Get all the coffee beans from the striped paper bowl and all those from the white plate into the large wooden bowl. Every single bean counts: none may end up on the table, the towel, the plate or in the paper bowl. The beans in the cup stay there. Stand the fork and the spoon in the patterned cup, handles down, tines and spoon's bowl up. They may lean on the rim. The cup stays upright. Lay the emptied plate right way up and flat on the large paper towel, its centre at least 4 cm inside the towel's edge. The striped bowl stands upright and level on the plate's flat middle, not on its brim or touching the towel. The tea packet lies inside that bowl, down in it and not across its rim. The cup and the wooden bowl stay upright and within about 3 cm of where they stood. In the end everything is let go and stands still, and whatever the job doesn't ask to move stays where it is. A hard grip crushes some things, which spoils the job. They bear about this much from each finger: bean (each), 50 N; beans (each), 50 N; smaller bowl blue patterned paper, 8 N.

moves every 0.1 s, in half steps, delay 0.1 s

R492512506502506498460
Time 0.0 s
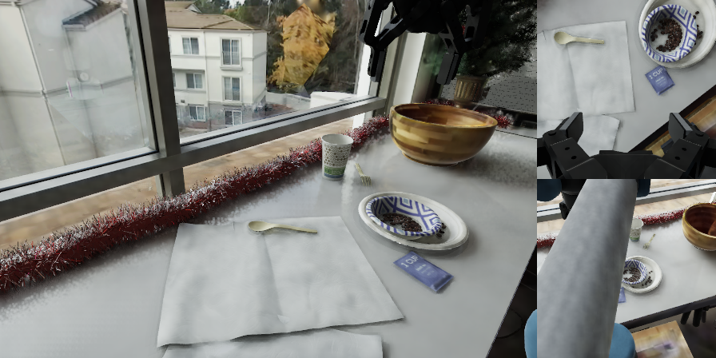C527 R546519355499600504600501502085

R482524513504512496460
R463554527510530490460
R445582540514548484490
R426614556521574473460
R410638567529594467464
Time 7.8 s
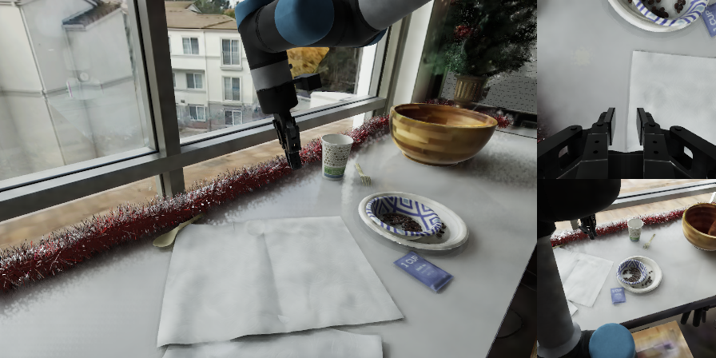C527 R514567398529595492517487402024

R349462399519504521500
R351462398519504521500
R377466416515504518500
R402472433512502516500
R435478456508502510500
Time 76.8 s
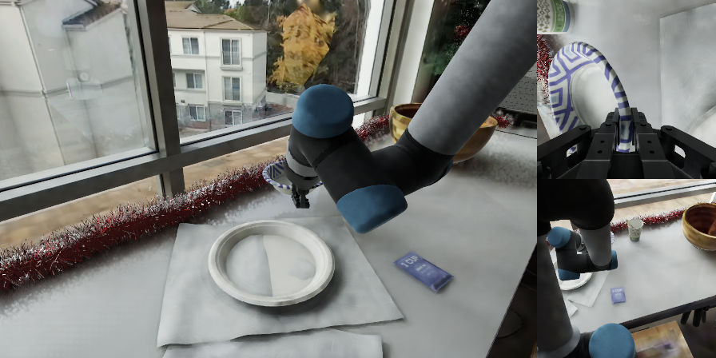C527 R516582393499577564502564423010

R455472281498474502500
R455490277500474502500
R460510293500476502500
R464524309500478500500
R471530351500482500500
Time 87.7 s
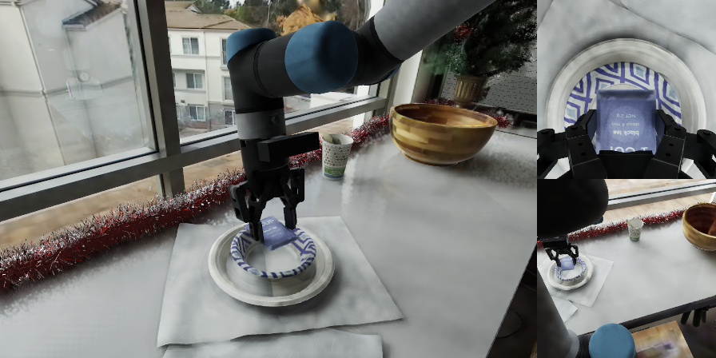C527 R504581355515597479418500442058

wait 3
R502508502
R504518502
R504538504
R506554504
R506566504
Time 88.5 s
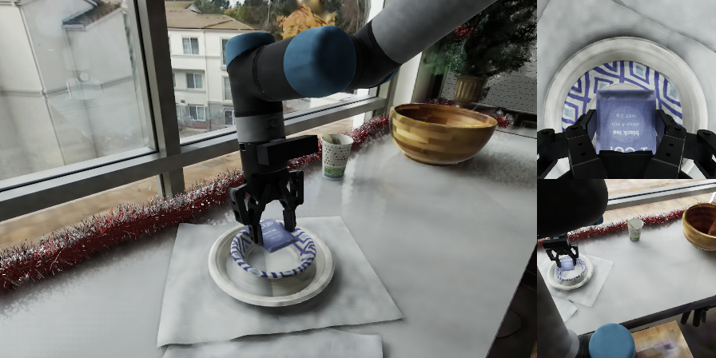C527 R504583355515596479418500442058

R506570504
R506560504
R506546502
R506530502500498500514
R504518502500498500510
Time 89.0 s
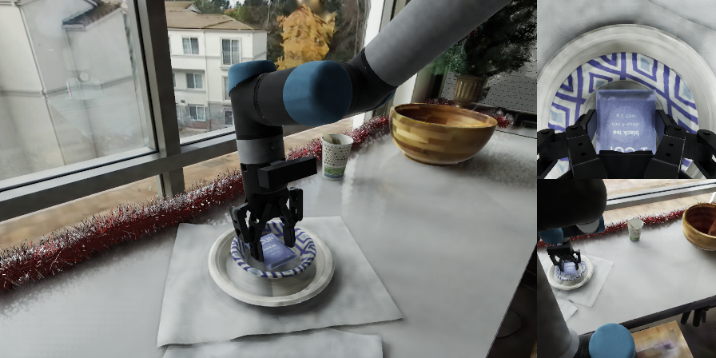C527 R504592356515596478418500442058

R504512500500498500510
R504506500500498500510
R504504500500500500510
R504502502
R502502502
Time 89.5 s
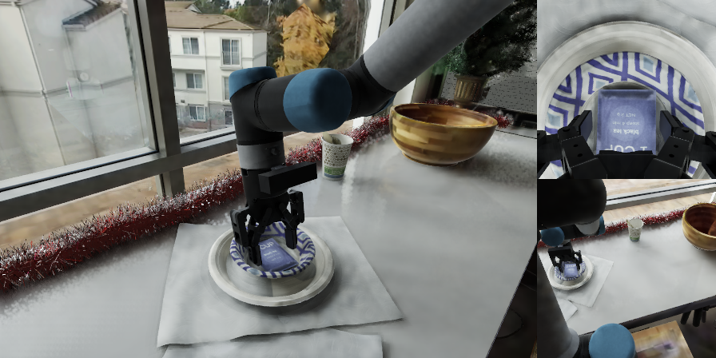C527 R505594356515596478419500442068

hold
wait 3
R500488500
R500478500
R502446498504500502500
R502414496508500506500
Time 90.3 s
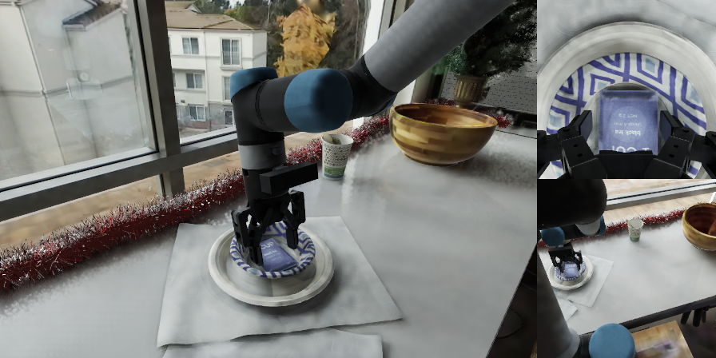C527 R505593356515596478419500442068

R506370492516500512517
R510336490525500517517
R514322484531500521517
R515320482535500523517
R515348482531500521510
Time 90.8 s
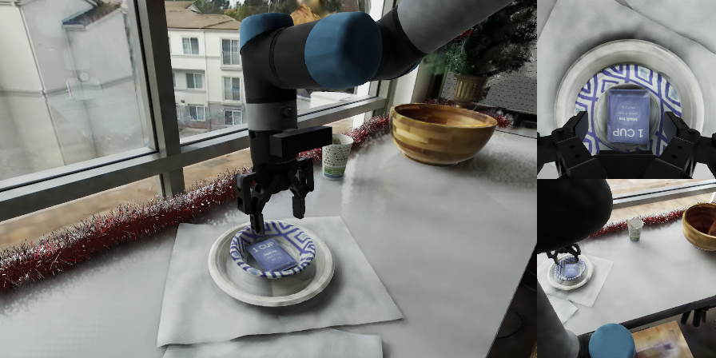C527 R506575355509599487419500442080

R514376484525500517500
R510416488516500512500
R506448490510500508500
R502472494506500504500
R502484494
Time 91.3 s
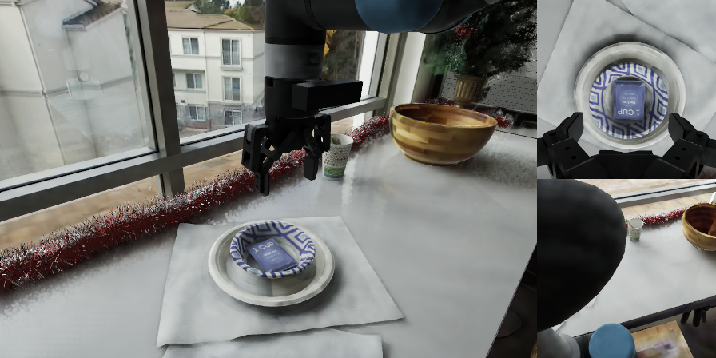C527 R508558353501600499419500442085

R500492496
R500494496
R500496498
hold
hold
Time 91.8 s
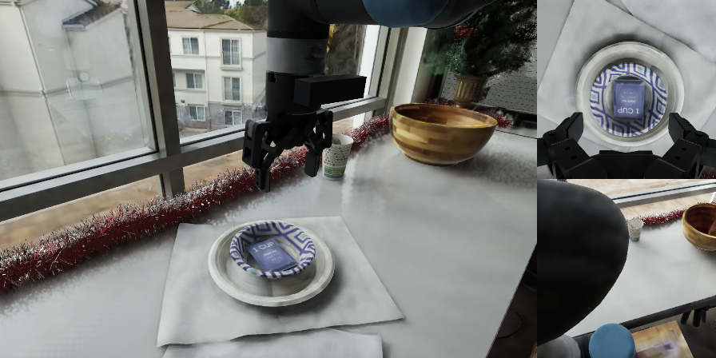C527 R508556353501600500419500442085

hold
hold
hold
hold
hold
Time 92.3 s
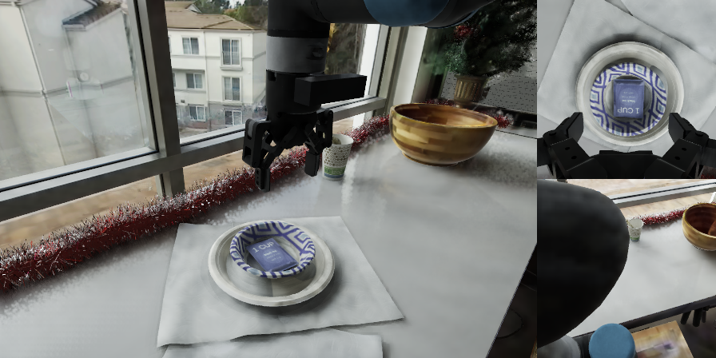C527 R508556353500600500419500442085

hold
hold
hold
hold
hold
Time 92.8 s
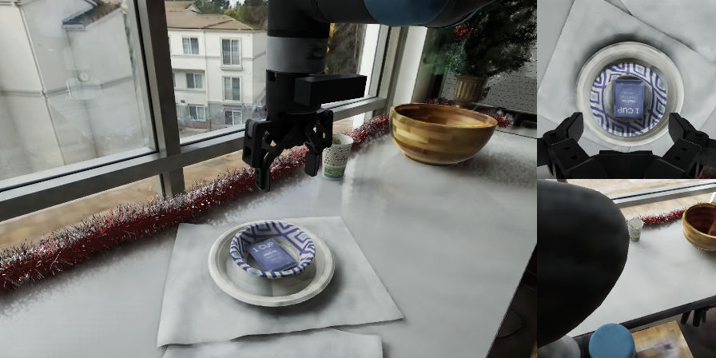C527 R508556353500600500419500442085

hold
hold
hold
hold
hold
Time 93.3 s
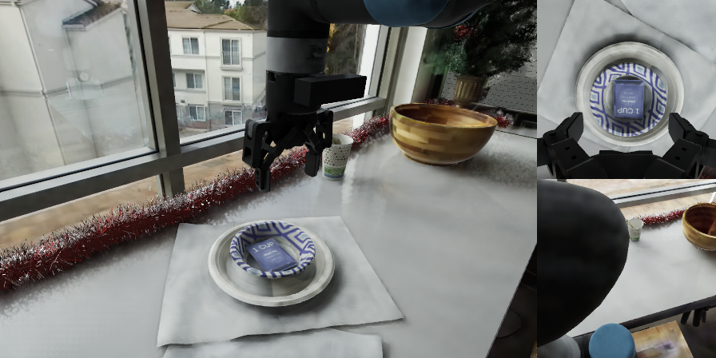C527 R508556353501600500419500442085

done
